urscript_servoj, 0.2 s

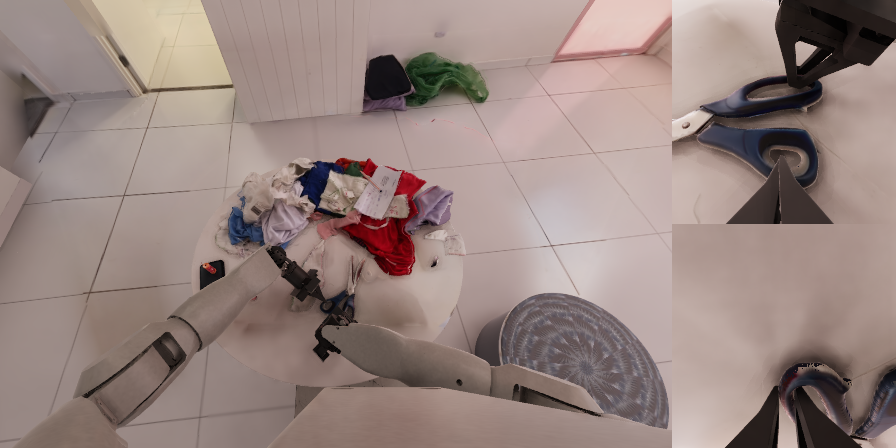R joints -11 -19 73 92 85 -26 82, 280 41 15, 19 -18 -96, 70 71 1, 11. L joints 19 34 -55 -65 5 -33 78, 354 115 25, -51 -69 -52, -80 60 -1, 0. Torso joints -226. Base. Head 0 62. Camera 162 60 894, 47 2 -88, 0 -100 -2
servoj([-0.1917, -0.3385, 1.2675, 1.6002, 1.4815, -0.4595, 1.4343]) # right
rq_move(225) # right
servoj([0.3254, 0.5980, -0.9567, -1.1422, 0.0868, -0.5841, 1.3571]) # left
rq_move(255) # left
set_torso([-0.226])
set_base([0.000, 0.000, 0.0000])
set_head([0.0000, 1.0807])

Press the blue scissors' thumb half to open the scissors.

servoj([-0.2009, -0.3754, 1.2846, 1.6267, 1.4645, -0.3963, 1.4043]) # right
rq_move(255) # right
servoj([0.3293, 0.5933, -0.9635, -1.1364, 0.0794, -0.5734, 1.3638]) # left
set_base([0.000, 0.000, -0.0001])
